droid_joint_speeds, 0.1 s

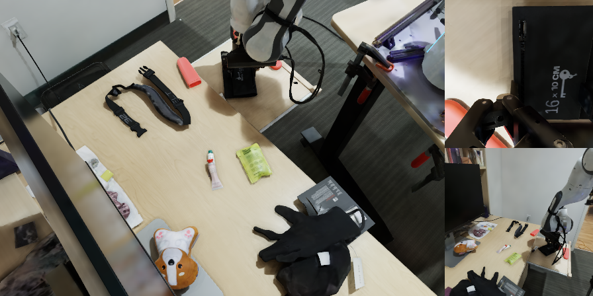R joints -28 49 -8 -116 24 164 58, 428 -347 -54, 0 0 -100, 92 -39 0, 64. Camera 808 257 832, -20 -40 -89, -89 46 0

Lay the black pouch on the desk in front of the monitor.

[0.14, 0.00, -0.10, -0.02, -0.04, -0.02, 0.11, 0.72]
